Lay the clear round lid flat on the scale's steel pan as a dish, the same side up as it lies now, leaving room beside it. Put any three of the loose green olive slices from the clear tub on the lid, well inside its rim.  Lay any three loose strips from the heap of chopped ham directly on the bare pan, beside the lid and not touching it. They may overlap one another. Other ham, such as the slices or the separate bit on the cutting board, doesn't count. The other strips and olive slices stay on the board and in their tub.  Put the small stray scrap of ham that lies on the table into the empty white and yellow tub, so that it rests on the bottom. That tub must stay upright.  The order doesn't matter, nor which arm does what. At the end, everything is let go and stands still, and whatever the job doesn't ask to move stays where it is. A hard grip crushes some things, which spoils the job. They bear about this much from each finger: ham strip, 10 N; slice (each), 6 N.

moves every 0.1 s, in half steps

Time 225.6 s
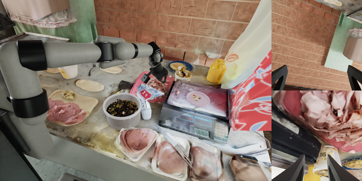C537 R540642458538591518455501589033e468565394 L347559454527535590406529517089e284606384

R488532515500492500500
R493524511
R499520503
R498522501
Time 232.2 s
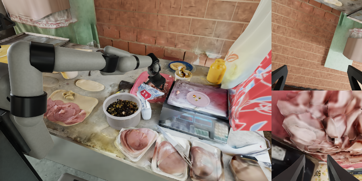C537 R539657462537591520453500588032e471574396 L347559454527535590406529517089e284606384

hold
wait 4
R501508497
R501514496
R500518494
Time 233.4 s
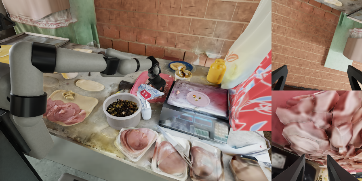C537 R539661461537591519453501588032e472576395 L347559454527535590406529517089e284606384

R499510498
R500506500
hold
R500502500
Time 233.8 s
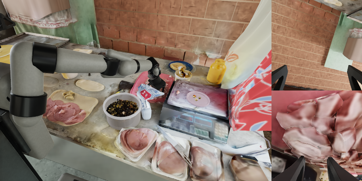C537 R539662460537591519453501588032e472577395 L347559454527535590406529517089e284606384

hold
hold
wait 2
R500500500500500500485
R500500500500500500485
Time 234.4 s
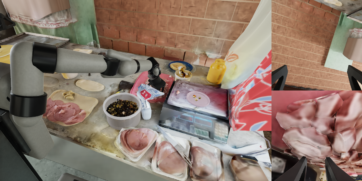C537 R539662460537591519453501588023e472577395 L347559454527535590406529517089e284606384

R500500500500500500491
hold
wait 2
R500486500
R500470500
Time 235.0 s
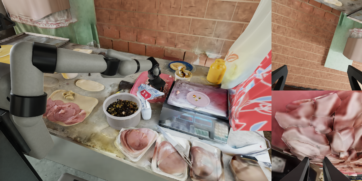C537 R540661460537591519453501588019e472576395 L347559454527535590406529517089e284606384

R503428501
R504394507
R504374513
R502376512
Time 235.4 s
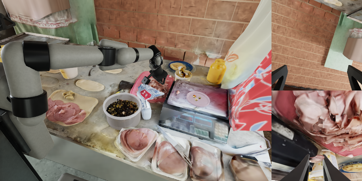C537 R540643460537591520453500588019e469567395 L347559454527535590406529517089e284606384

R503426503e501462485
R503472501e506486487
R503502495
R501504496
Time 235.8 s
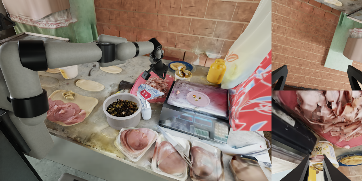C537 R540637461537590520453500588019e469563394 L347559454527535590406529517089e284606384

hold
hold
hold
R518476492503500495500
R537454484505502490500
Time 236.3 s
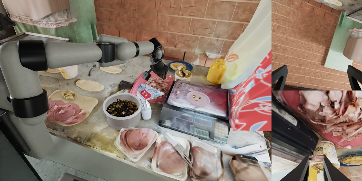C537 R542636459539590519453501588019e470563393 L347559454527535590406529517089e284606384

R554458478507502489500
R558472478508502491500
R556498473504500492500
R557516462500500494500
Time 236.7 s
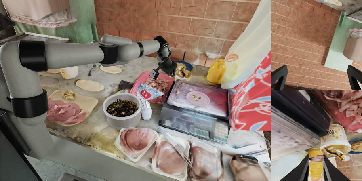C537 R554629456546586524454500589019e474562389 L347559454527535590406529517089e284606384

R556514466502500493500
R556512466503502495500
R546522472501500496500
R537534473499500496500
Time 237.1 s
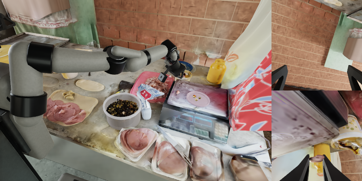C537 R565630451550582526455499589019e480568384 L347559454527535590406529517089e284606384

R517546482
R502548493
R495528504500498500519
R497510505500498500519
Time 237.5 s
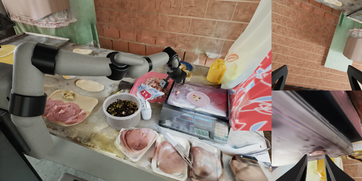C537 R566637448550583524455501589030e482573383 L347559454527535590406529517089e284606384

R497498505502498499513
R497498505
R497498505
R501498504
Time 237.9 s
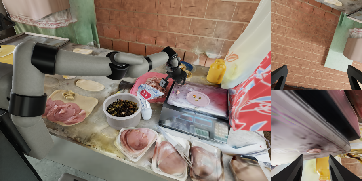C537 R566636449551582525455501589037e481572383 L347559454527535590406529517089e284606384

hold
R494492500
R491474503
R488442508
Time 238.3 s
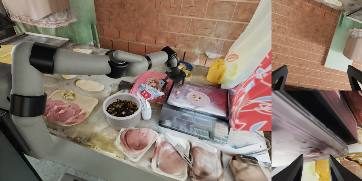C537 R564636448549584524454502589037e481570384 L347559454527535590406529517089e284606384

R487418513
R495436510
R503470503
R503498497
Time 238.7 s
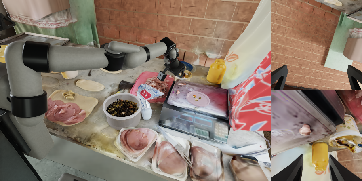C537 R562626451549583527453499588037e479564384 L347559454527535590406529517089e284606384

R503504495
R503500495
R504500494
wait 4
R472504505496502508500
R447508511494504515500
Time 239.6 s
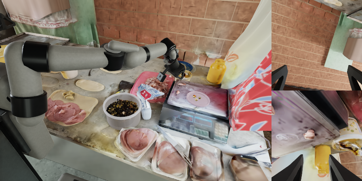C537 R560628449548585523456501590037e478563384 L347559454527535590406529517089e284606384

R432502523495504516500
R425498534495500516500
R426502531495500516500
R431510521495502516500
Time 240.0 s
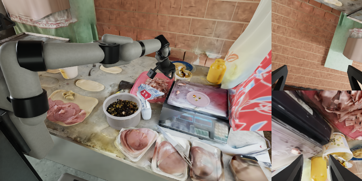C537 R547630453538591518458500591037e474560386 L347559454527535590406529517089e284606384

R432516518496502514500
R432516523496500512500
R434518524497500511500
R439520520497502511500
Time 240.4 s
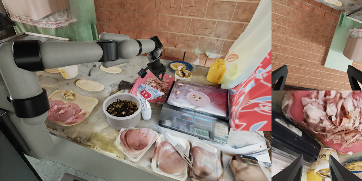C537 R533635456529595514459499591037e473559385 L347559454527535590406529517089e284606384

R437524519496502512500
R439526514495502510500
R436526517496502512500
R434526518496500512500
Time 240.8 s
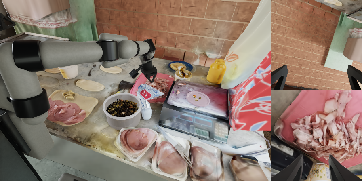C537 R521640459521597510461499592037e473559385 L347559454527535590406529517089e284606384

R438528516496502512500
R434530516494502513500
R456520513496500508500
R469530508497498505500
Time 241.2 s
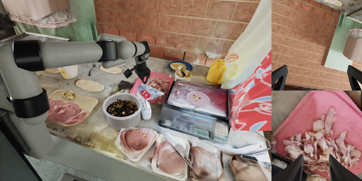C537 R511644461516599507462500592037e473560386 L347559454527535590406529517089e284606384

R478538505497500505500
R478542503497502505500
R480528504
R489520506
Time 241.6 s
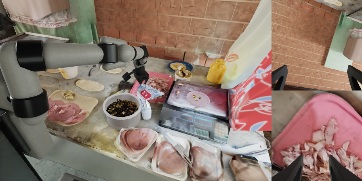C537 R509651461514599504463501593037e473563388 L347559454527535590406529517089e284606384

R497520505
R496522506
R498522501
R497516503
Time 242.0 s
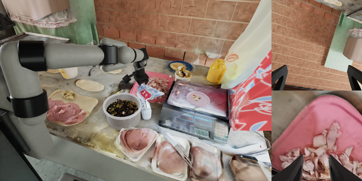C537 R509654460514599504463502593037e473565389 L347559454527535590406529517089e284606384

R497514505
R499516504
R497514505
R495508504
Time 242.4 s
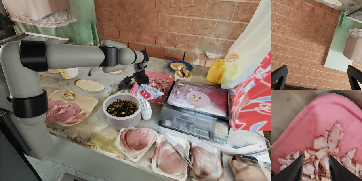C537 R510657460514599504463502593037e473566389 L347559454527535590406529517089e284606384

R493504504
R496502506
R496500506
R496502506
R493502504
R495500504
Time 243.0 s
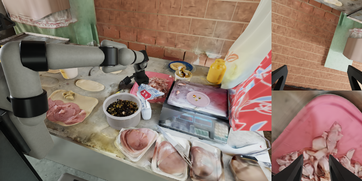C537 R510657460514599504463501593037e472567390 L347559454527535590406529517089e284606384

hold
hold
R496522501
R495542504
R494548502
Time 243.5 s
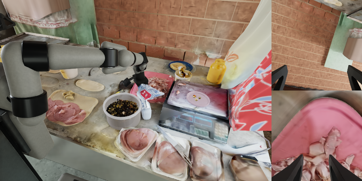C537 R509662461513599505462501593037e472569391 L347559454527535590406529517089e284606384

R497538499
R501518502
R503508501
R503502503502500499486
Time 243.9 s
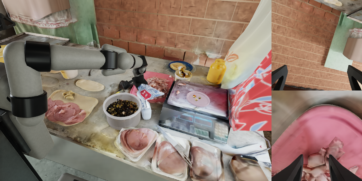C537 R508665461513599504462501593035e472571392 L347559454527535590406529517089e284606384

R503500501500500500486
R502500499500500500491
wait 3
R507486496
R511472496
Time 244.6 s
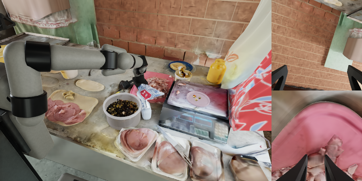C537 R509665461513599505462500593025e472571392 L347559454527535590406529517089e284606384

R523432494
R539398489
R549376490
R547378491
